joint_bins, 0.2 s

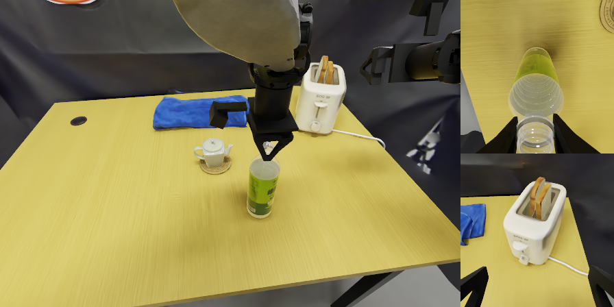R joints -69 -75 55 122 -118 -33 -56, 618 -318 297, 88 0 -47, -1 -100 0, 89. L joints -28 177 36 -105 -82 -35 -45, 480 -38 203, -1 1 -100, 100 0 -1, 31. Torso joints -548. Base. Head -5 44. Camera 162 55 508, 72 -6 -69, -8 -100 -1

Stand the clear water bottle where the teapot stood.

128 128 128 128 128 128 128 253 132 128 128 129 126 128 120 76 128 128 128 128 128 128
